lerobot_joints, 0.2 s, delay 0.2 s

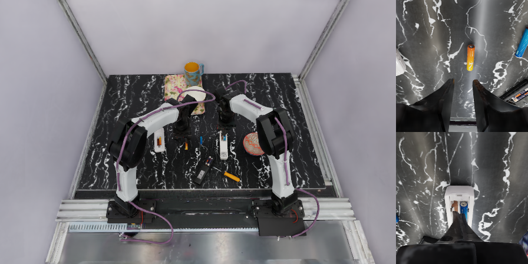R joints 28 124 95 -54 3 30, 356 -99 39, 13 1 -99, -3 -100 -1, 0. L joints -34 112 84 -54 -5 -36, 304 97 63, 16 0 -99, 4 -100 1, 26. Camera -176 14 958, 50 1 -86, 0 -100 -1
{"right_j1.pos": 28.3, "right_j2.pos": 123.8, "right_j3.pos": 94.9, "right_j4.pos": -54.5, "right_j5.pos": 2.8, "right_j6.pos": 29.8, "right_grip.pos": 0, "left_j1.pos": -34.1, "left_j2.pos": 112.4, "left_j3.pos": 83.8, "left_j4.pos": -54.0, "left_j5.pos": -5.0, "left_j6.pos": -35.7, "left_grip.pos": 26}

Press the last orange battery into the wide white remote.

{"right_j1.pos": 28.3, "right_j2.pos": 126.2, "right_j3.pos": 93.5, "right_j4.pos": -54.3, "right_j5.pos": 3.1, "right_j6.pos": 29.7, "right_grip.pos": 0, "left_j1.pos": -35.9, "left_j2.pos": 112.9, "left_j3.pos": 82.8, "left_j4.pos": -50.7, "left_j5.pos": -6.9, "left_j6.pos": -37.4, "left_grip.pos": 26}
